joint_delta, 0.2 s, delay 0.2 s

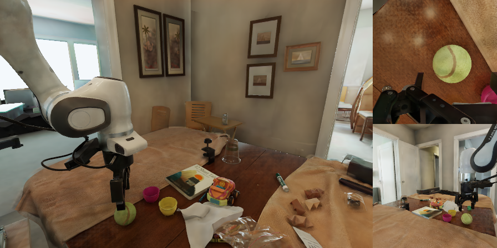R joints -7 -8 11 -163 2 155 35, 362 21 84, 0 0 -100, 53 85 0, 88. Camera 197 -440 443, 64 72 -27, 74 -67 0

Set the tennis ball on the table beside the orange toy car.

R492505510502511501496501
